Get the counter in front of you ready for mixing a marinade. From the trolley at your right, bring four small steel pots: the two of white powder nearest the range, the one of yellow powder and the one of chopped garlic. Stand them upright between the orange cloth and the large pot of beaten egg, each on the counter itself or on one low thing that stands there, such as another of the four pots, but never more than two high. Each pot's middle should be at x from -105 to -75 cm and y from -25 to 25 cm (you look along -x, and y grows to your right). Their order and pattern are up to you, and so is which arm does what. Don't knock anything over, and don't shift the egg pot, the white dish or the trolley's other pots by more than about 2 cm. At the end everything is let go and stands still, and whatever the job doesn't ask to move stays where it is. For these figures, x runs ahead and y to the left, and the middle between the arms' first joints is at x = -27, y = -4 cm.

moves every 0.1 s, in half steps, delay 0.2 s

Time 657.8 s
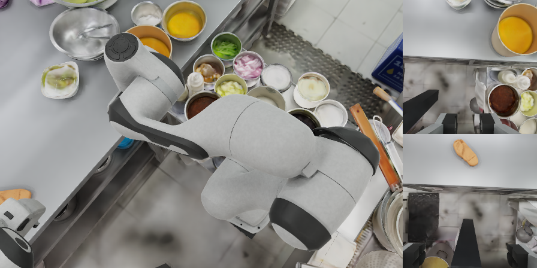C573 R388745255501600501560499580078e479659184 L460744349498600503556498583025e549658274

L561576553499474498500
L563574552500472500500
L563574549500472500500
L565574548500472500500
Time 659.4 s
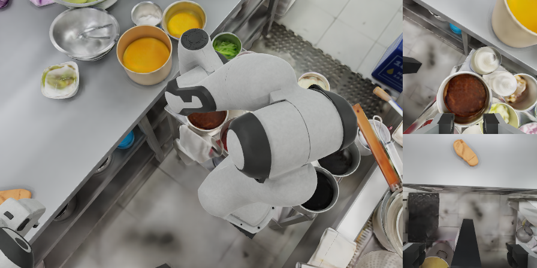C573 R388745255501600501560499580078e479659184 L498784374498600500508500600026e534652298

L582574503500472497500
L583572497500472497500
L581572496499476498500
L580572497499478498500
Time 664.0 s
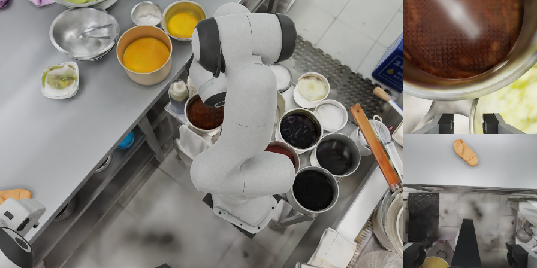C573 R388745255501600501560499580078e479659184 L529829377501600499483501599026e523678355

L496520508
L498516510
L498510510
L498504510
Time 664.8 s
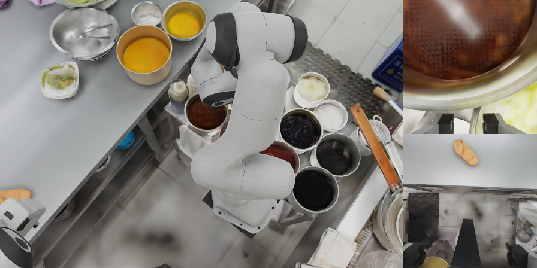C573 R388745255501600501560499580078e479659184 L529832377501600499483501599026e529682358

L501500504
hold
hold
hold
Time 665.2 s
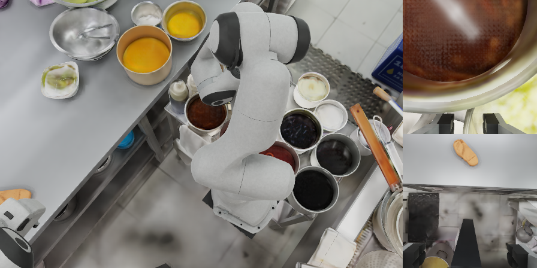C573 R388745255501600501560499580078e479659184 L529832378500600500484500599026e531682358

hold
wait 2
L500500500500500500475
L500500500500500500475
L500500500500500500489
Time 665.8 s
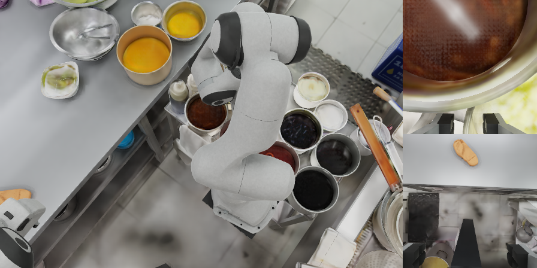C573 R388745255501600501560499580078e479659184 L529832378500600500484500599008e531683358

hold
hold
hold
L497486497506500501497
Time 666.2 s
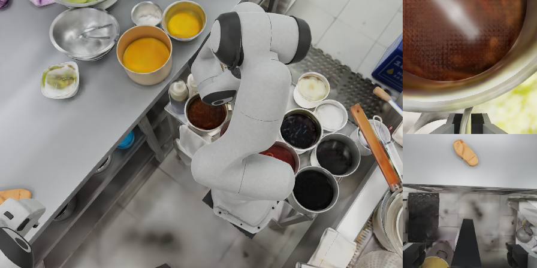C573 R388745255501600501560499580078e479659184 L529832378500600500484500599004e533683358

L496472495510500502497
L498446494513502503497
L502424493514502504498
L506388495511502501498
L504352499509500498498e320340326
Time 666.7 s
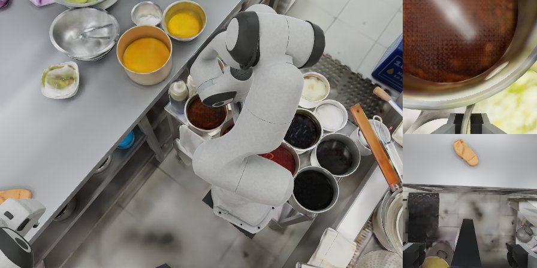C573 R388745255501600501560499580078e479659184 L528829378498600504484496599003e537680355

L498322501507500499498e315324272
L484340503508500501498e346350288
L476360496505504503498e396378309
L468342482503506507498e487382268
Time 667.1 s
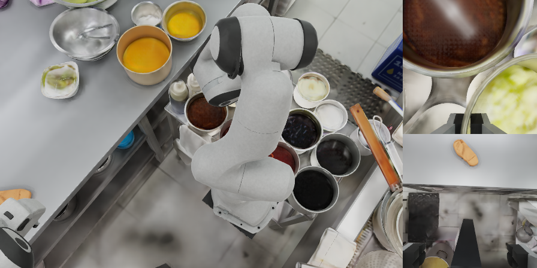C573 R388745255501600501560499580078e479659184 L533819380502600506481494598003e527670345

L467330475503508510498e578394238
L473362470500508510498e598418278
L482344465500508510498e624434247
L484338464501508507498e626450236
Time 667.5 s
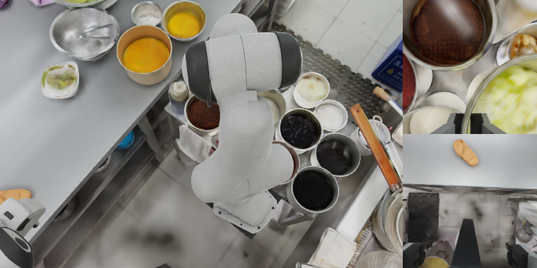C573 R388745255501600501560499580078e479659184 L531803383502600507480493598003e521658324

L484360464502508506498e609464270
L485358466505508506498e598480269
L486376470506508508498
L485398476506506508498
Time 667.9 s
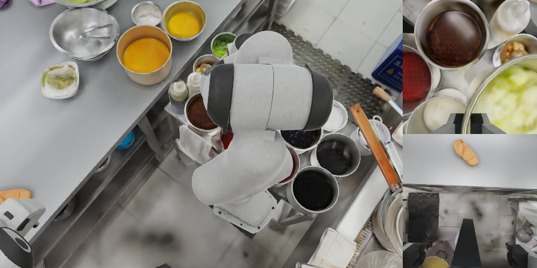C573 R388745255501600501560499580078e479659184 L531790381502600505481495598003e529653306

L488432482505506506498
L492458484504504505498
L493476485
L494484487
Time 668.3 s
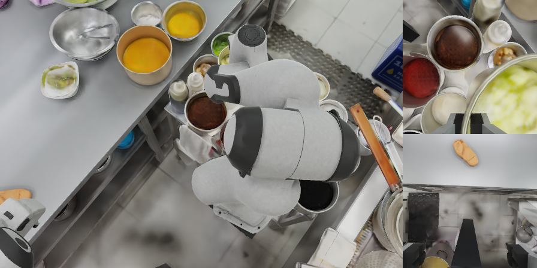C573 R388745255501600501560499580078e479659184 L530779380499600507482493598003e536652290

L497486490
L497486490
L497486493
L498488494
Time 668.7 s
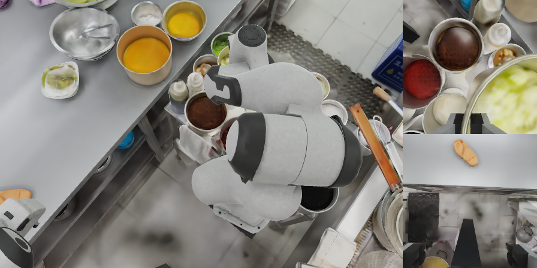C573 R388745255501600501560499580078e479659184 L529778379499600507483493598003e537653287

L499492496
hold
hold
hold
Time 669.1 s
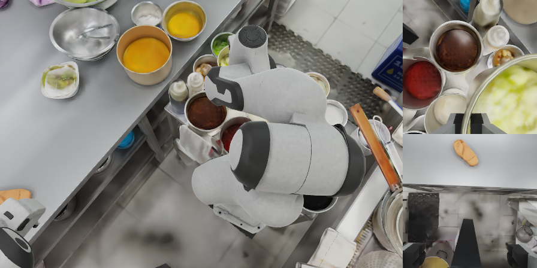C573 R388745255501600501560499580078e479659184 L529777378498600508484492598003e537653284

L501504502
L503504503
L487502500499502498498
L472500497
L444496491499504498498
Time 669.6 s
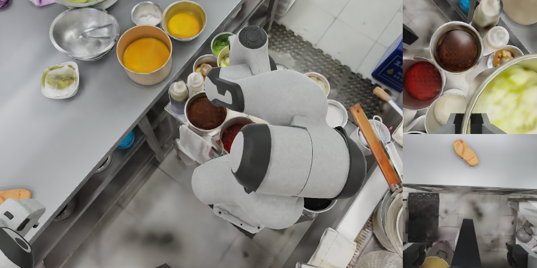C573 R388745255501600501560499580078e479659184 L529777378498600508484492598003e538653283

L420492487500506500498
L402490481500506500498
L396486479501506502498
L394486478500508503498
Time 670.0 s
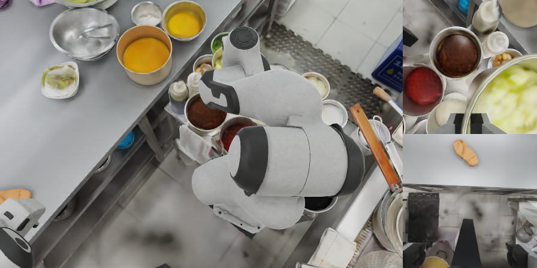C573 R388745255501600501560499580078e479659184 L519776376500600508487492599003e537653283

L394486478500508503498
L396486476500508503498
L396488476500508503498
L396488476500510503498
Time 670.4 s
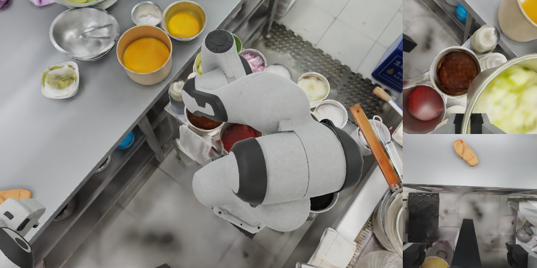C573 R388745255501600501560499580078e479659184 L506775374501600509490492599003e536653282

L396488476498510504498
L397488478497510503498
L396488479497508503498
L392488482498508501498
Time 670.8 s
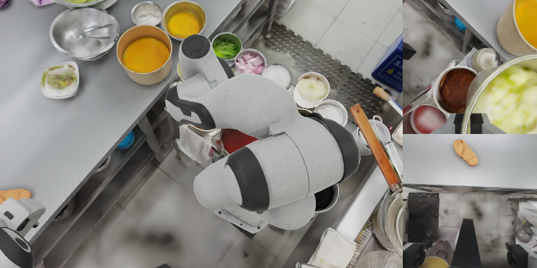C573 R388745255501600501560499580078e479659184 L491774369500600509495491599003e535653282

L392492484498508501498
L391496483496508501498
L389498484494508499498
L389500484494508499498
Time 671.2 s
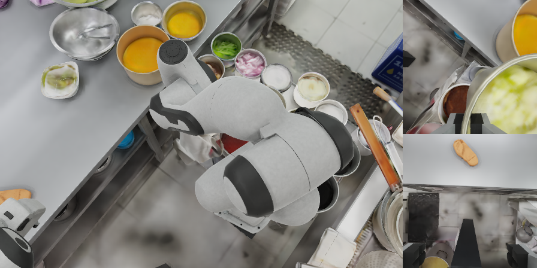C573 R388745255501600501560499580078e479659184 L479772366500599511498489599003e533653283

L387502484494508499498
L385504482494510499498
L384504481494510499498
L383506479493508501498
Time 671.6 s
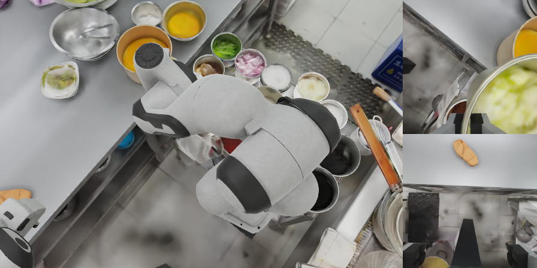C573 R388745255501600501560499580078e479659184 L465771364500599511502489599003e528652287

L381506478493508501498
L384508478493508501498
L383508476493508501498
L382510475493508501498
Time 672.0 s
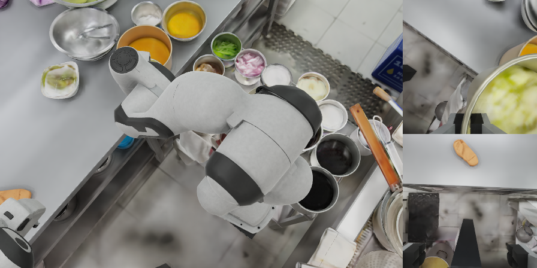C573 R388745255501600501560499580078e479659184 L451770361501599511507489599003e523652291

L382510475493508501498
L380512473492508499498
L380512473493508498498
L383512474493508498498
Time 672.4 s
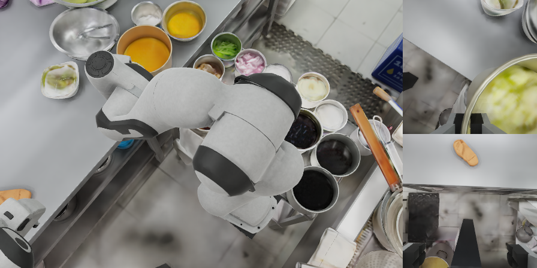C573 R388745255501600501560499580078e479659184 L436769357500599510512490599003e515652297

L382514475496508498498
L380514473496508498498
L383516474495506497498
L382516472493506498498
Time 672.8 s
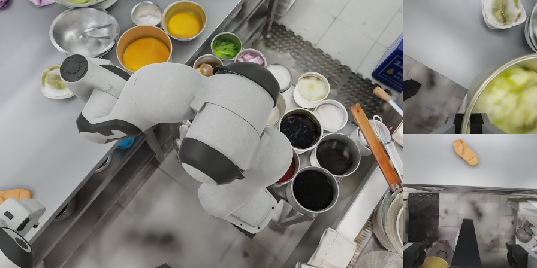C573 R388745255501600501560499580078e479659184 L423769355500599510516490598003e509653301

L381516471493506498498
L382516469495506497498
L381518468495508497498
L381518468496508498498
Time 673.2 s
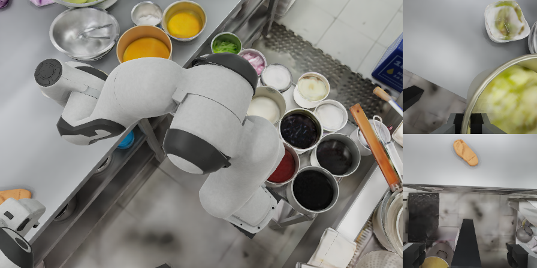C573 R388745255501600501560499580078e479659184 L409769351501600510520490598003e501656307

L381518468496508498498
L381520468495506497498
L380522466495506497498
L380522466495506497498
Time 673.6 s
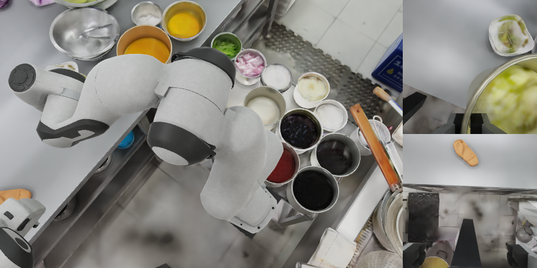C573 R388745255501600501560499580078e479659184 L393769348501599510524490596003e492660311

L381532465495506497498
L383542466495506497498
L385548467495506497498
L395568469495506497498
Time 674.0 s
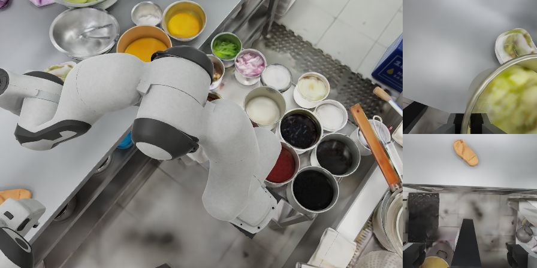C573 R388745255501600501560499580078e479659184 L381769345501600510527490596003e484665315

L402582471495506497498
L412592474497506497498
L427602477497504497498
L438610478
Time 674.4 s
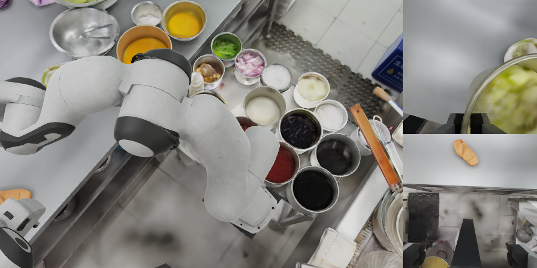C573 R388745255501600501560499580078e479659184 L368778342502600509531491595003e473674318

L452614479
L459618482
L468616482
L473608483
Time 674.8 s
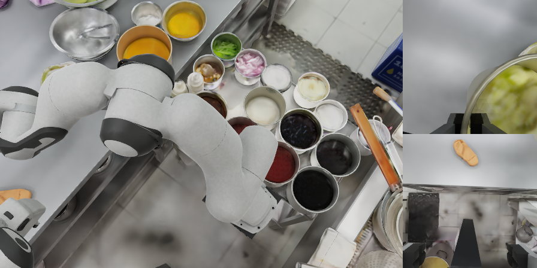C573 R388745255501600501560499580078e479659184 L364789342503600509532491594003e466682319

L478590482
L481578482
L481566482
L482558481
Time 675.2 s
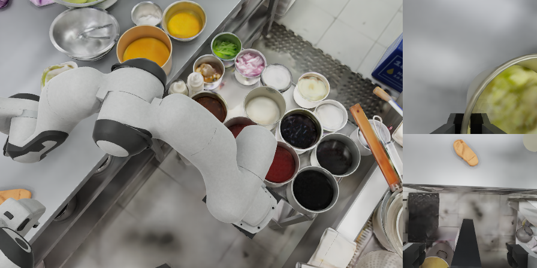C573 R388745255501600501560499580078e479659184 L363801342503600509532491594003e462688321

L482552481
L484548480
L484546480
L484546480
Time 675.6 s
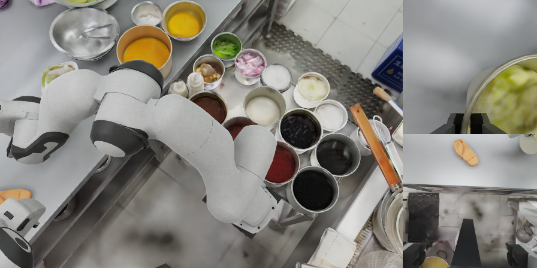C573 R388745255501600501560499580078e479659184 L363806342503600509532491594003e460691321

L485542479
L485542479
L486542480
L486536480
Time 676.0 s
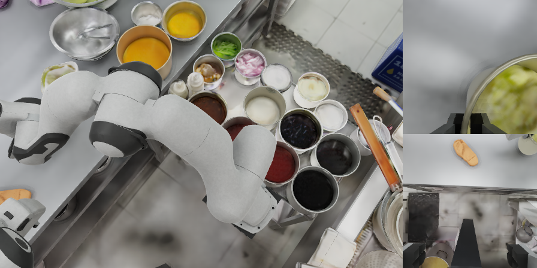C573 R388745255501600501560499580078e479659184 L363808342503600508532491594003e459692322

L486534480
L486530480
L486528480
L488526479
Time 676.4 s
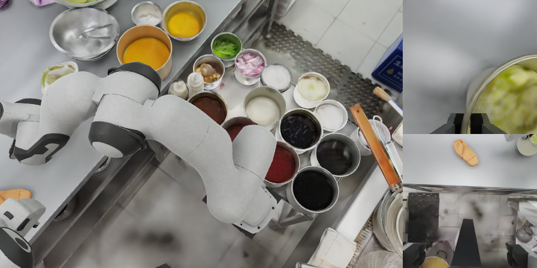C573 R388745255501600501560499580078e479659184 L363810342503600508532491594003e458694322

L488526479
L489524480
L493518488
L496510495
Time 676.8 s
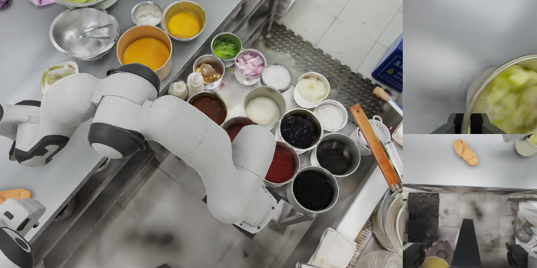C573 R388745255501600501560499580078e479659184 L362812340503600508532491594003e457695321

hold
hold
hold
hold
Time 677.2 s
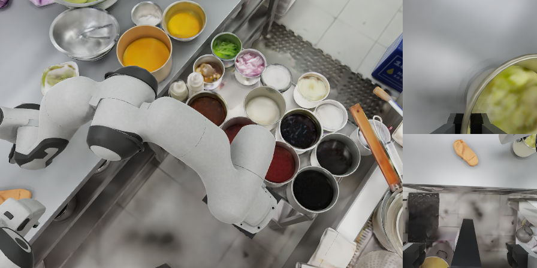C573 R388745255501600501560499580078e479659184 L361813339502600509531491595003e456696321

hold
L503498500497502500525
L503494500497502500525
L503482500497502500521
L503472497494500499500
L508446494490500500500
L512422493487500500500
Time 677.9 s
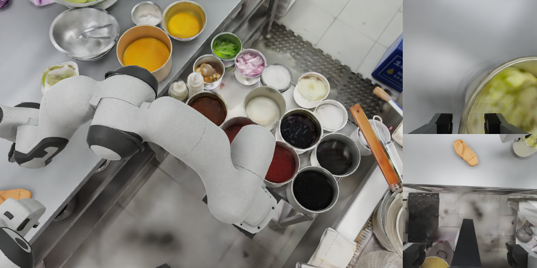C573 R388745255501600501560499580078e479659184 L360811341501600508533492594027e457695321

L542400497487500500500
L572388503484498500500
L604412508487500497500
L624440510491500495500
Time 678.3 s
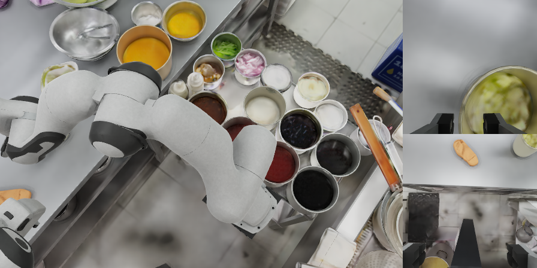C573 R388745255501600501560499580078e479659184 L361799343498600504536497593026e462688322

L632468507493500495500
L631486502495500497500
L628494502
L623494503494500499500
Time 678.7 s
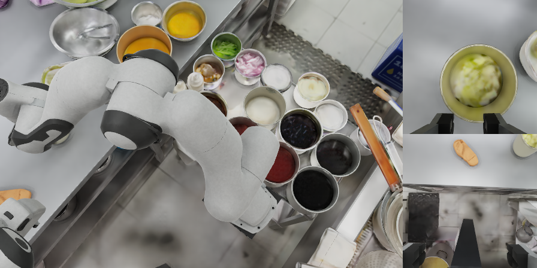C573 R388745255501600501560499580078e479659184 L375794347500600502538498592026e471678323

L623494506
L622492507497500500500
L622490507
L620490505498500501500
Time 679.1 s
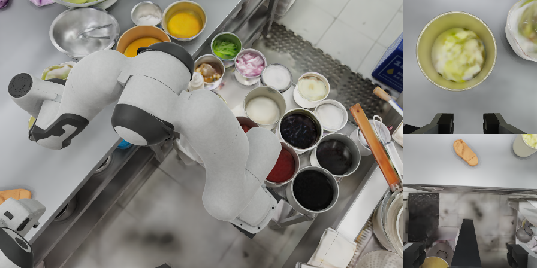C573 R388745255501600501560499580078e479659184 L388794350500600501540499591026e478672322

L622490507498500501500
L620490508498502501500
L620490511
L620492511498502501500
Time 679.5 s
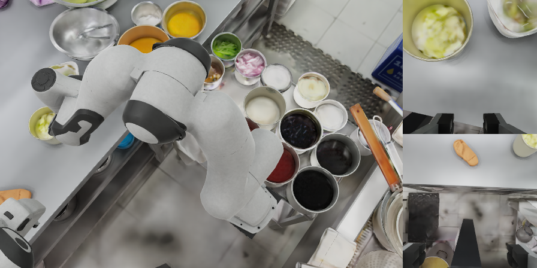C573 R388745255501600501560499580078e479659184 L404794354500600500543499590026e486666321

L617492511
L617492511500500500500
L617492511500500500500
L616492509500500500500
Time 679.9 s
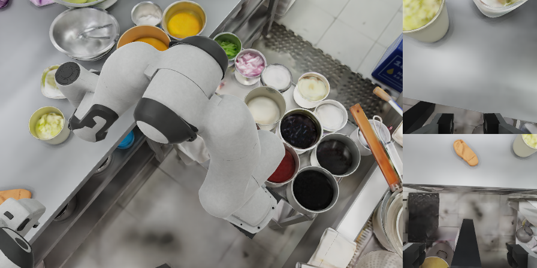C573 R388745255501600501560499580078e479659184 L417794358500600500546500589026e492663320

L616492509500502500500
L616492509
L614492510498502501500
L614492510
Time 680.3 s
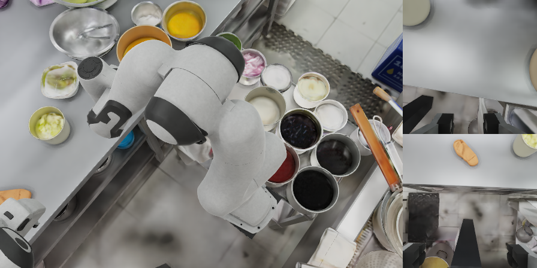C573 R388745255501600501560499580078e479659184 L433794362501600500549500587026e498659317

L613494512501500502500
L611494510501500502500
L610494509501500502500
L610494509500502500500
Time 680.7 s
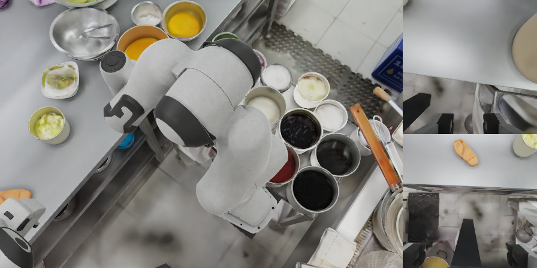C573 R388745255501600501560499580078e479659184 L448794366501600500551500586026e504657315

L610494509
L610494509500502500500
L610496509
L607496508500500503500
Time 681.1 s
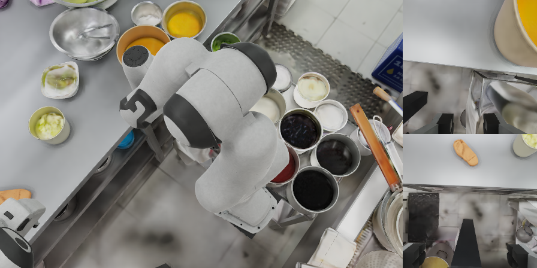C573 R388745255501600501560499580078e479659184 L463794370501600500554499584026e509655314

L607498508500500503500
L606498507500502503500
L605498505
L605498505501500502500
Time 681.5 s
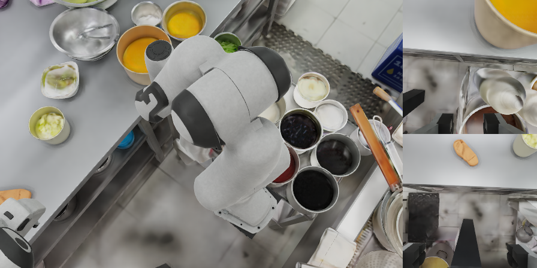C573 R388745255501600501560499580078e479659184 L477794374501600500557500582026e513654313

L605498505501500502500
L602500505501500502500
L602500505500500500500
L602502505500500500500
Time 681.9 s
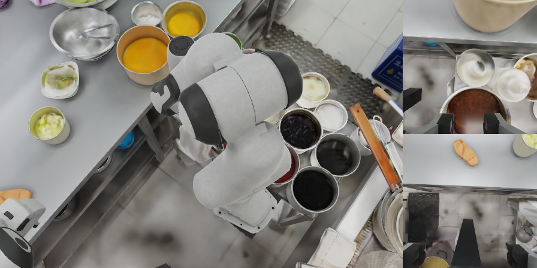C573 R388745255501600501560499580078e479659184 L490795377500600500559500581026e517654313

L600502506500500500500
L600502506
L600502506500500500500
L599504505
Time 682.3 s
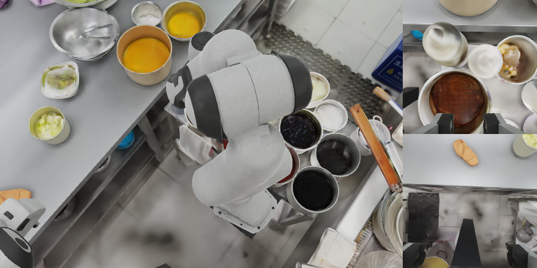C573 R388745255501600501560499580078e479659184 L505795381500600500562500579026e520654313

L599506505500498500500
L599508507500498500500
L597510509500500500500
L595512513
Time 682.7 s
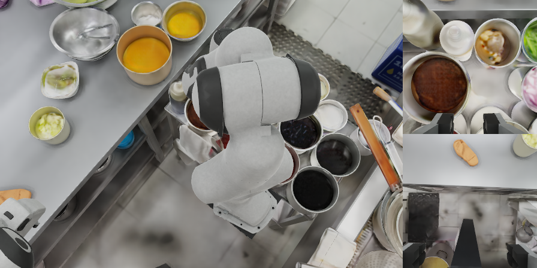C573 R388745255501600501560499580078e479659184 L521795383500600501564500577026e524654314

L596516517497500500500
L595516518497500500500
L596518517497500500500
L596520517497500500500
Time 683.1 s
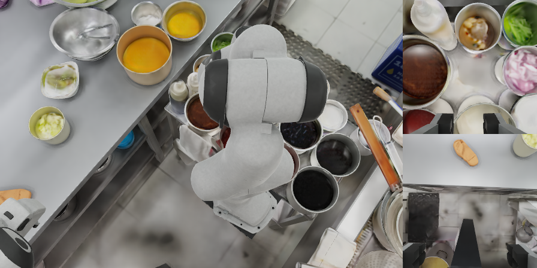C573 R388745255501600501560499580078e479659184 L534795386500600501566499575026e526655316

L595520516497500500500
L595520516497500500500
L596520517496500501500
L594520517496500501500
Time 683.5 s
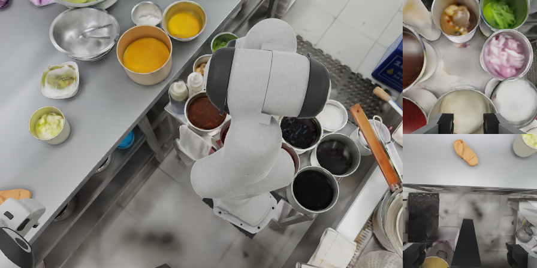C573 R388745255501600501560499580078e479659184 L550796389501600502568498573026e528656322

L594520517496500501500
L594522517494500502500
L592522515494500502500
L594522517493502503500
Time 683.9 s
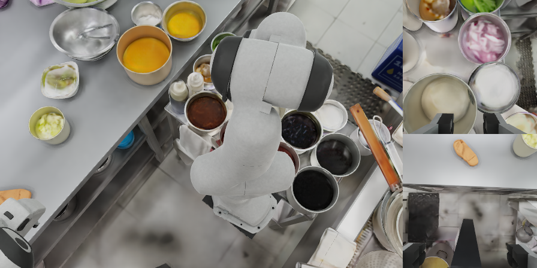C573 R388745255501600501560499580078e479659184 L563798392502600503570497571026e531658326

L594522517494502505500
L591520517494500505500
L592522518495500504500
L590524519495500504500
